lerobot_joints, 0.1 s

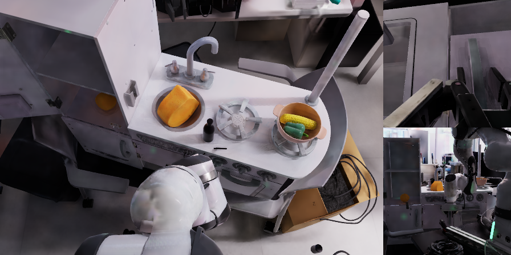R joints 4 51 -13 -105 -110 178 133, 635 -52 -173, 45 -21 -87, 43 90 0, 33. Camera 267 -62 904, 45 1 -89, 1 -100 0
{"j1.pos": 3.5, "j2.pos": 50.5, "j3.pos": -13.1, "j4.pos": -104.7, "j5.pos": -110.4, "j6.pos": 178.2, "j7.pos": 133.1, "grip.pos": 37}

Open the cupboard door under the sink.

{"j1.pos": 3.5, "j2.pos": 50.2, "j3.pos": -13.0, "j4.pos": -104.9, "j5.pos": -111.0, "j6.pos": 177.9, "j7.pos": 133.7, "grip.pos": 0}
